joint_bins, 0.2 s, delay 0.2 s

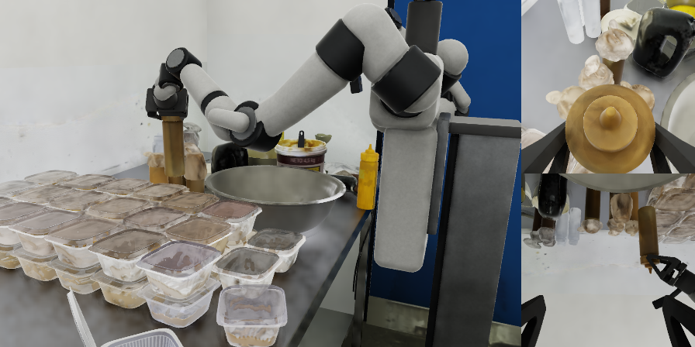R joints 49 77 126 -136 15 -68 -80, 283 -256 418, 79 -2 -62, 0 100 -2, 89. L joints -42 -10 -18 -81 -16 54 -60, 625 -121 306, 32 -73 -60, -91 -41 1, 56. Camera -99 957 486, 38 -89 -25, -92 -40 2

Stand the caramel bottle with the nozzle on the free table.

128 128 128 128 128 128 128 252 127 145 138 117 130 137 121 40
